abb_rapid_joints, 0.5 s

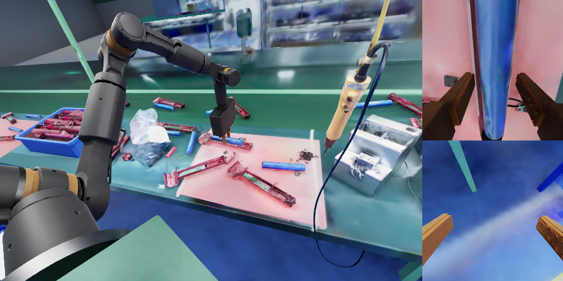R joints 116 -88 74 75 -9 -50 -157, 571 -439 -232, 66 -3 -75, -4 -100 1, 72. L joints -51 60 76 -82 -142 53 -118, 586 521 37, 0 0 -100, 95 30 0, 36. Base. Head 46 42. Camera 127 39 554, 49 62 -61, 70 -70 -15
T_ROB_R: MoveAbsJ [115.8,-88.1,74.4,75.4,-9.5,-49.7,-157.4], vmax, fine, tool0;
T_ROB_R: g_MoveTo 72.0;
T_ROB_L: MoveAbsJ [-50.7,59.7,76.3,-82.3,-141.8,53.4,-117.5], vmax, fine, tool0;
T_ROB_L: g_MoveTo 35.9;
Set_base [0.0,0.0,0.0];
Set_head [46.3,41.9];

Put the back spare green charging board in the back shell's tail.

T_ROB_L: MoveAbsJ [-52.1,59.7,76.3,-82.3,-141.9,55.0,-117.5], vmax, fine, tool0;
T_ROB_L: g_MoveTo 32.7;
